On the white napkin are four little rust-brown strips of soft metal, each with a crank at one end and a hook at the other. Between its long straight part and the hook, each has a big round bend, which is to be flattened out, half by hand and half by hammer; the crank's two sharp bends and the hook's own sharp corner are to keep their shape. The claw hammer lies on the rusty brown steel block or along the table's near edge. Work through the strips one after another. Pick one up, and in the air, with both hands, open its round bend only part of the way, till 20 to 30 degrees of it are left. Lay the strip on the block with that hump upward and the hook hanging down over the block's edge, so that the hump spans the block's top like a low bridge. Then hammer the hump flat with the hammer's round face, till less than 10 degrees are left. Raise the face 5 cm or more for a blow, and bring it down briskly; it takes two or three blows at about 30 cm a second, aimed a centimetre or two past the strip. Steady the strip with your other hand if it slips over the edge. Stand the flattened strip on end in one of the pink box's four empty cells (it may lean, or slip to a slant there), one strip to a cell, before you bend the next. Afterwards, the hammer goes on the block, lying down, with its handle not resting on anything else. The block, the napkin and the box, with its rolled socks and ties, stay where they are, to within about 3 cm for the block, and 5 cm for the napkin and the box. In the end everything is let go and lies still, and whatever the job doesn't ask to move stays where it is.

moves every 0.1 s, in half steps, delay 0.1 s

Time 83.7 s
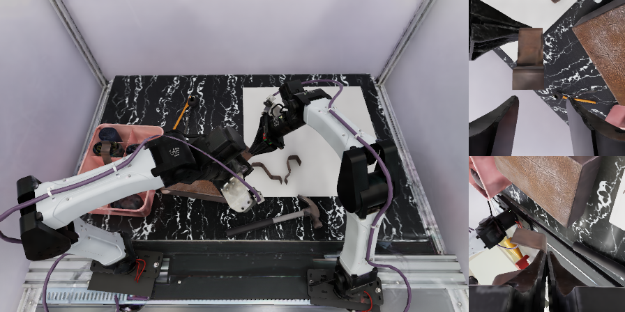C559 R510679359428569494569572490002 L499660342542581541434558452046

R501506498 L509494508
R501506498 L505494507
R500506500 L502490504
R502504501 L500490503
L502492501
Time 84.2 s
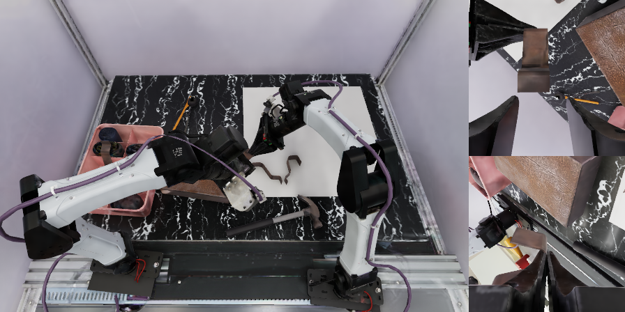C559 R510679359428569494569571489002 L500660343542581542434559453046

R502504501 L500496500
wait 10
L508514509
L516524515502502501500
L520532519
L516532518
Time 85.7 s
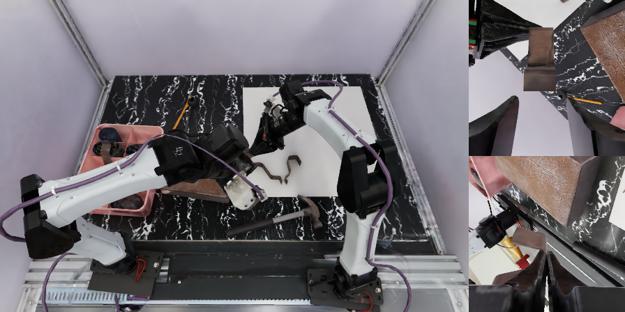C559 R510679359428569494569571489002 L501660344543580543434560454046

L513534516
L509534515
L510538513
L508540512
L507540511
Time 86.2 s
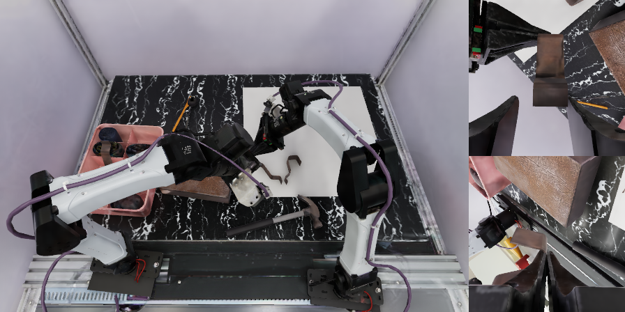C559 R510679359428569494569571489002 L504662347543579544435561455046

L507538511
L507538511499502504500
L504534508
L501530506
L499526504
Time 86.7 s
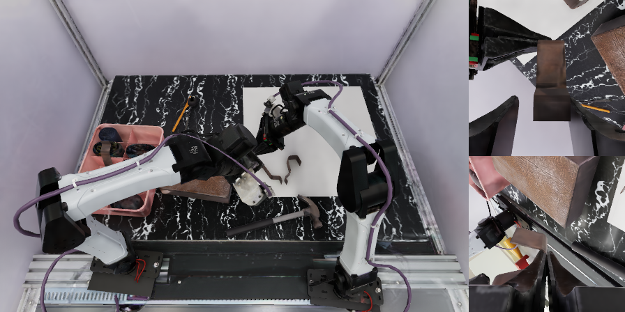C559 R510680359428569494570571489002 L506664348543579544434561455046

L499524502
L499524502
L499524502
L497522500
L497514500
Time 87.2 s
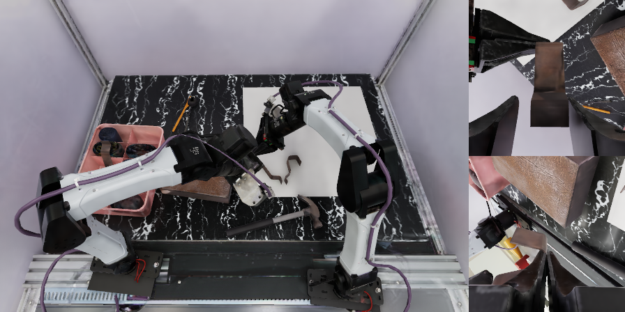C559 R510680359428569494570571489002 L506666349542579544434560455046

L498506499
hold
hold
hold
L501500498497500500460
L501500498497500500460
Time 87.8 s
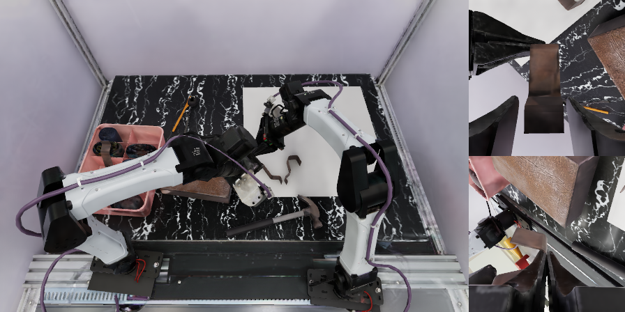C559 R510680359428569494570571489002 L505667349542580544433560455040

L501500498497500500467
L501498498498500499472
L501498498498500499472
L501498498500500500472
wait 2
R497500503498500499498 L499496502
R499502504496502499498 L496496505502496501490
R499504507491508495498 L495494503509490505490
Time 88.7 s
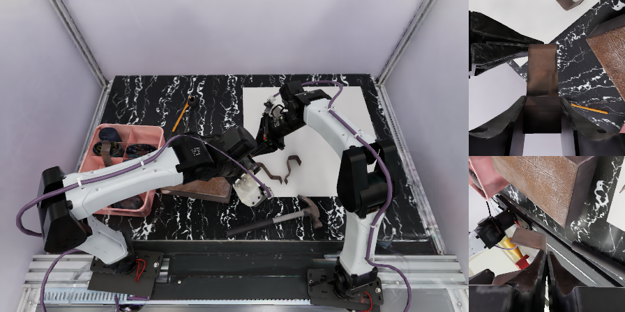C559 R510680359428570494570571489002 L505668349541580544433559455029

R501508508485514490498 L493494502514484509490
R502508504479518488498 L495492496520480511490
R503508503476520485498 L495492496521478512490
R506506499476522485498 L496492492523478513490
R507506498476522485498 L495490491523478513490
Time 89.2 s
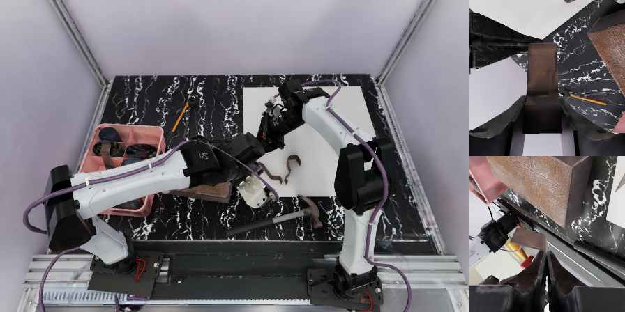C559 R511681360431572493572567481002 L506668349535579551433559454029

R505504497474524484498 L495490491523478513490
R505504497474524484498 L493490489523478513490
R504504498474524484498 L492492491523478513490
R504504495474522484498 L492492491523478513490
R503504497474522484498 L490492490523478513490
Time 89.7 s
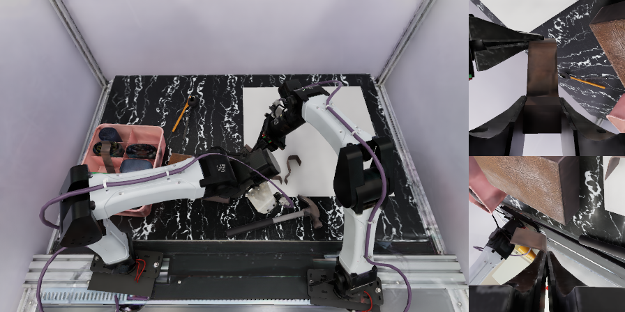C559 R512681360436576491574559468002 L508668348524575562433559455029

R502504494476524485498 L490492490523478513490
R502502491477522487498 L497496487521482512490
R502498488480520489498 L505498484518486512490
R500496490485514493498 L502498488514490509490
R499496492489512494498 L499496492511494506490
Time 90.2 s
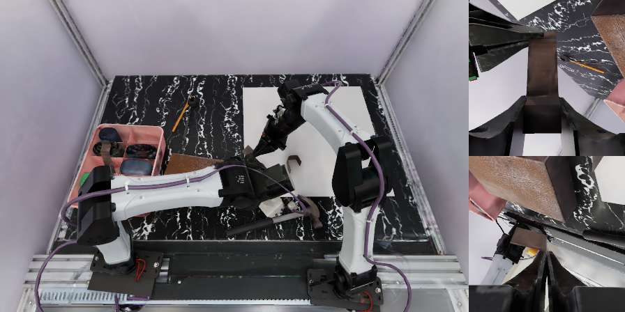C559 R513682359440579489574551456002 L509669346514569571433559455029

R498494493491508495498 L497496495507498503490
R496494492493508497498 L497494495506498502490
R496494492493508497498 L497494495506498502490
R497494495494508498498 L497494495506498502490
R497494495494506498498 L495494496506498502490
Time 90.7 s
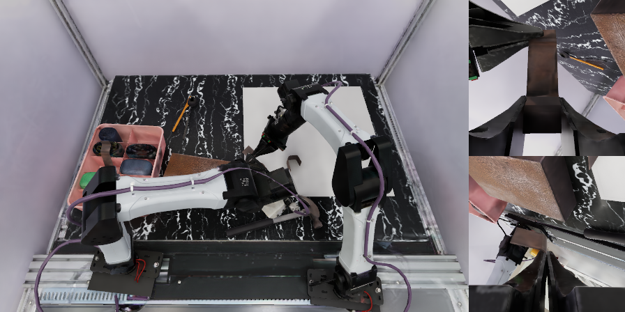C559 R513682359441580488574548453002 L509669346512568572433559455029

R497494495 L497494497
R498494496 L498494499
R498494499 L500496500
R500494500 L500496500
R500494500 L502496501
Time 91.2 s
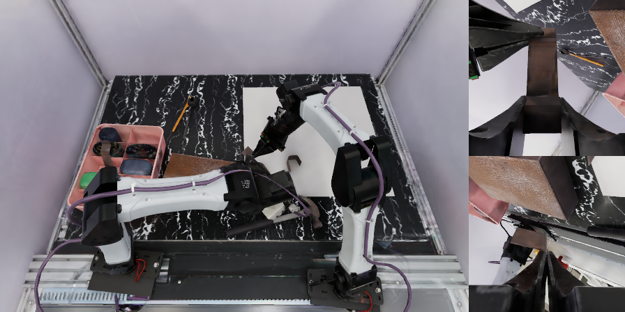C559 R512682358441580488573546450002 L509669345511568573433559455029

R502494501 L502496501
R502496501 L502496501
R502496501
hold
hold
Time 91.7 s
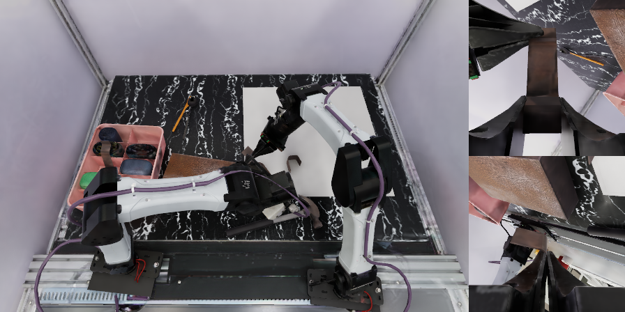C559 R512682358441580488573546450002 L509669345510567573433559456029

hold
R500498500502498501540
R500498500502498501540
R500498500502498501539
R500498500502498501509 L495500503
R500498500502498501505 L493500505
L493500502
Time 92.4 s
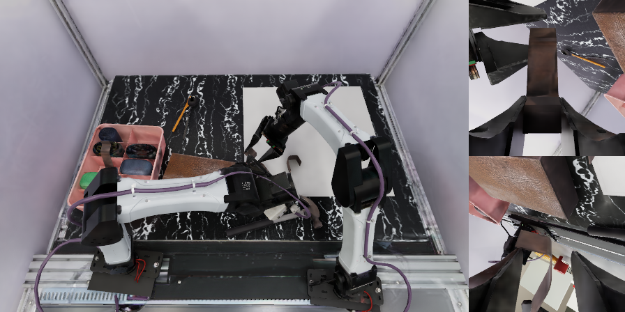C559 R512682358441580488573546450047 L510669345512567574433560456029

L494500501
L494500501
L494500501
L494500501
R523480493506490499500 L494500501
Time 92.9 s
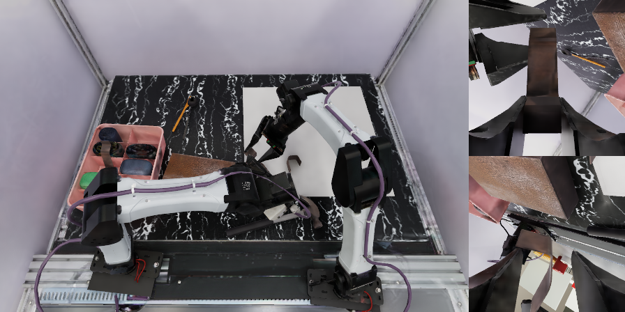C559 R512681358441580488573547451048 L510669345512567574433560456029

R544460487510480498500 L496500499
R551466472529454495500 L487524494473500499490
R554482462548436495500 L478546490447500496490
R551506443555420493500 L465556492420496484490
R549524437554414490500 L461550491402494472490
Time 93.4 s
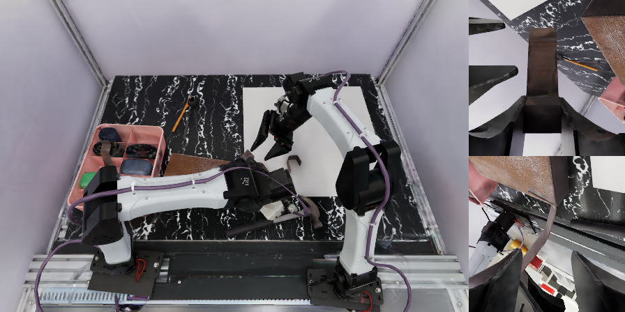C559 R517674355442581489580554475048 L507673345510574566433554449029

R549540437553412486500 L467528486397492455490
R544546436551410485500 L478510480400492442490
R543548437551408485500 L489502473405496430490
R544542446553406486500 L495500471410498424490
R546542452554406487500 L498502470415500418490
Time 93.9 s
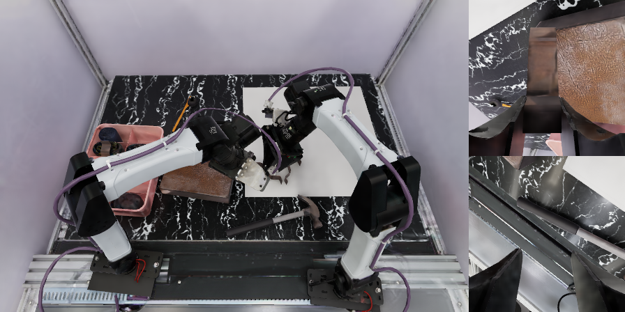C559 R524675342450586488578551536048 L495678350524594523453532418029

R545542457554406487500 L501502473420502412490
R544544456551404488500 L508496478430502402490
R543542460551404488500 L509490482436502394490
R541542462550404486500 L507486482446502389490
R541542462547404487500 L504478488454502385490
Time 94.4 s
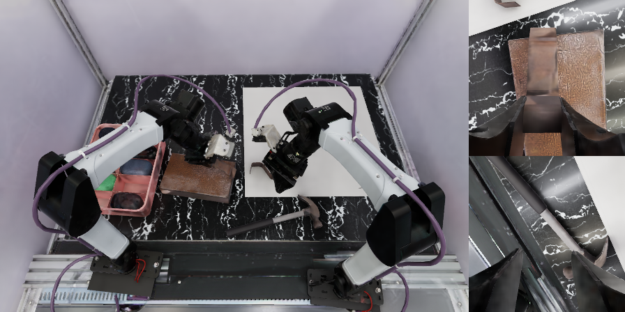C559 R531677331458590491544529585048 L486682353563577494476512404029

R541542462545404485500 L499486492465500394490
R540542460543406486500 L495490496476498403490
R536542465534422486500 L507498495485502429490
R531540468526438487500 L515510491489504453490
R523536485514462489500 L525496492494508467490
